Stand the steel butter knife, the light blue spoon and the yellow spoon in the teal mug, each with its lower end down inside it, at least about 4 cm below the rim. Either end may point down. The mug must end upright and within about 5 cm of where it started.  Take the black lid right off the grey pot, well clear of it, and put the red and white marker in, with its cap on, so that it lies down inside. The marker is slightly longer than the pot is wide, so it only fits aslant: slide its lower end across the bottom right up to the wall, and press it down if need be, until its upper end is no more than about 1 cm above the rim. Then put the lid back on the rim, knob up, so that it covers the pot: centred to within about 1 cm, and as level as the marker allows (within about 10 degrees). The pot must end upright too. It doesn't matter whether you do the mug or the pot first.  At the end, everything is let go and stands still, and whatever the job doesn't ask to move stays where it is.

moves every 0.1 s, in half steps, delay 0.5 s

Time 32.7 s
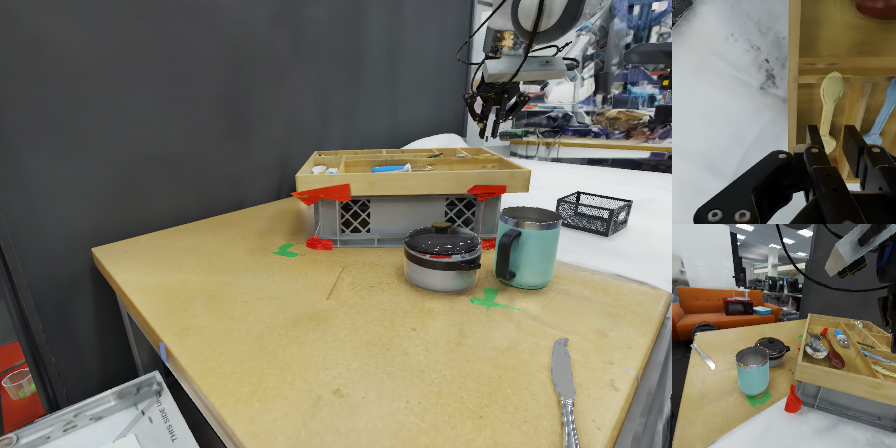C519 R584524464502594535400499508023e630407351

R499500496
R499498494
R499498494
R499498494
R501498496
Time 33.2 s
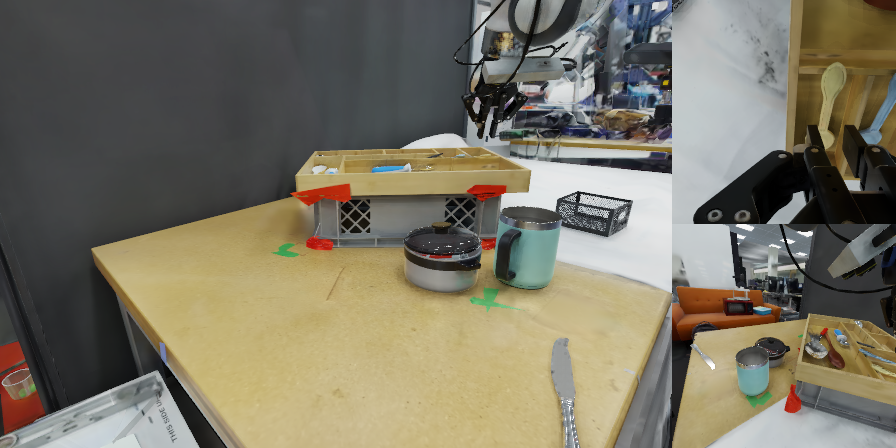C519 R584524466502594535400500505023e630408353

R501498496
hold
hold
hold
hold
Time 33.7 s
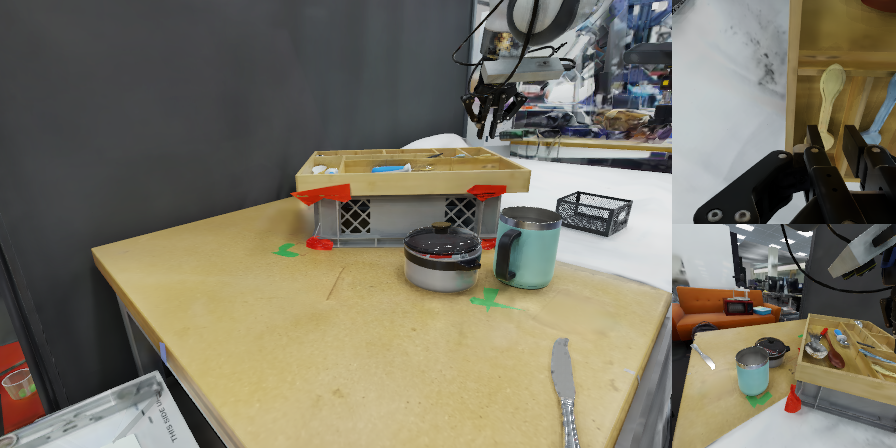C519 R584524466502594534400500506023e630408353

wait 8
R497512507
R492522519500498502500
R491534525
R490548533
R489552539
R486554540
R486550540
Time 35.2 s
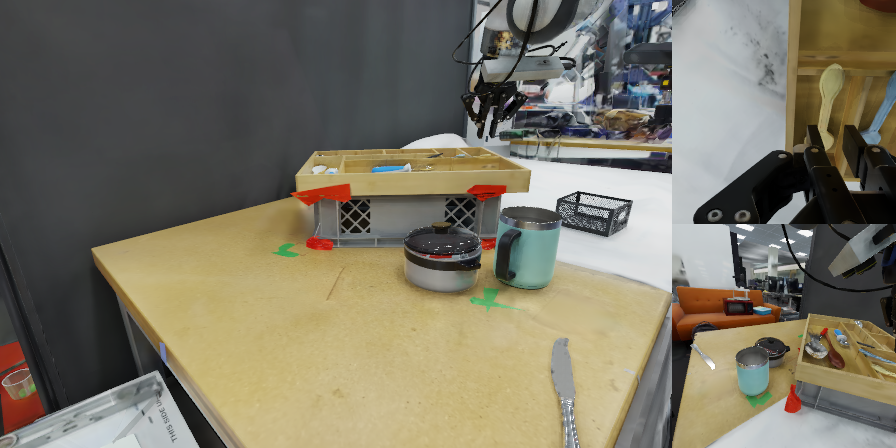C519 R584524466502594534400500506023e630408353

R486548540506498503500
R487544536506498503500
R490542533506498503500
R490540531506498503500
R492536531507498503500
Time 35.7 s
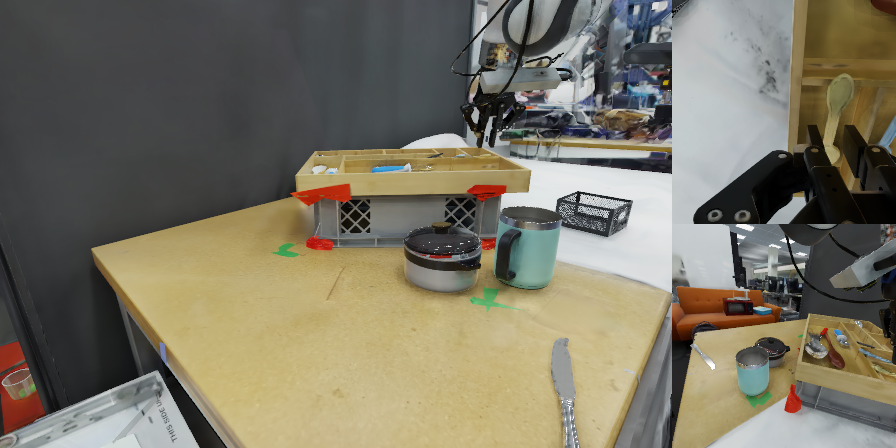C519 R584530467503595532400501506023e628411356

R492528529506498503500
R495520528506498501500
R493514527506498501500
R493510525508498501500
R493510525508498501500
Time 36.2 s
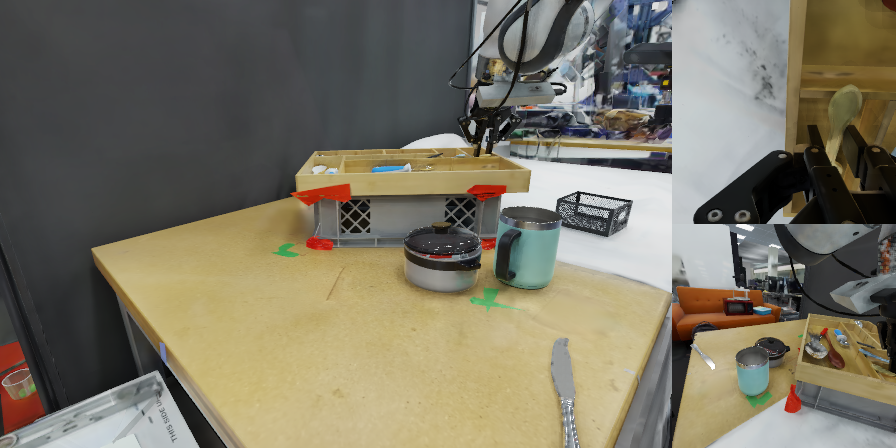C519 R584536469503595531400501505023e627414360

R494512523506498501500
R496512522
R497510516
R498504510
R499500504
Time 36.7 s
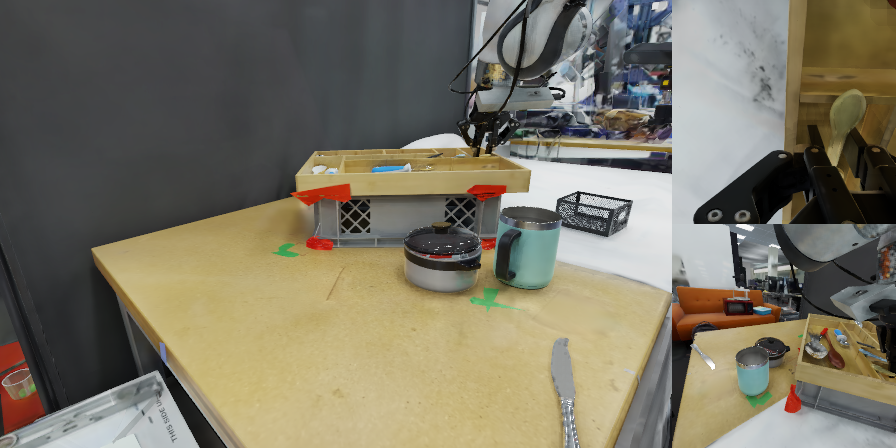C519 R583538469502595532400501505023e626415361

hold
R500496498
R501496496
R501498496
R501498496
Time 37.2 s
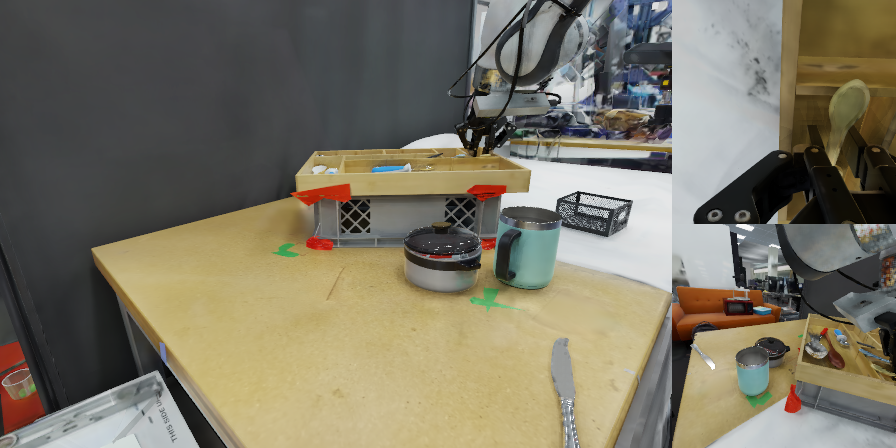C519 R583540472501594534400500504023e626417363

R503498496
R503498496
R503498496
R503498496
R501498496
R501498496
R501498496
R501498496
R501498496
R501498496
R501498496500502500478
R501498496500500500478
R503500494500500500481
R503500496500500500491
R503500496500500500491
R502500498500500500491
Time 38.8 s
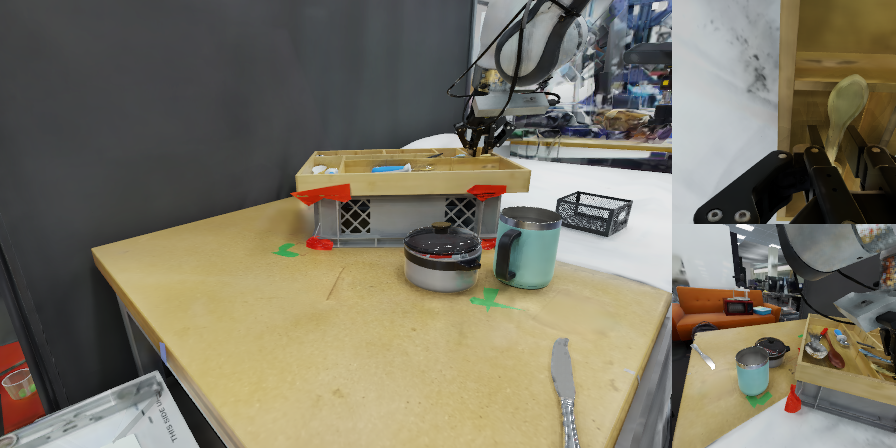C519 R583539473501594534400500504021e626417363

R502482500
R500466500
R500430500
R502404498
R499372473490502500491
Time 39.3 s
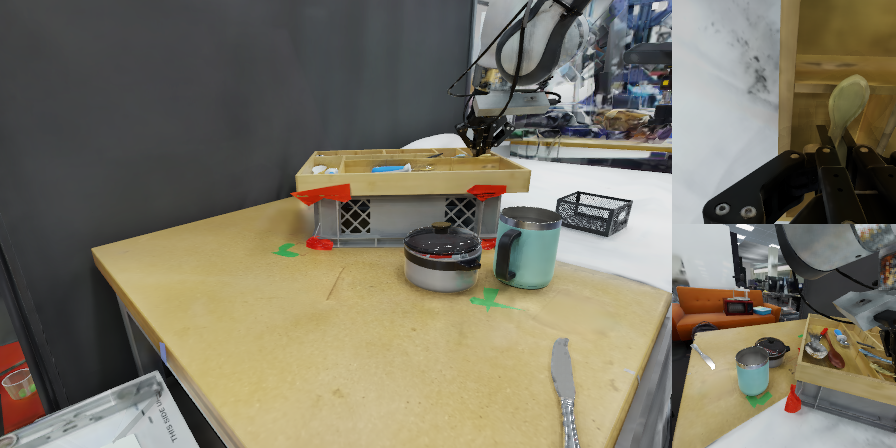C519 R583539472501594534400500505010e626417362

R494354448482504501491
R483382393460506505491
R475420351446510508491
R472462322435512512491
R470490311430512515491
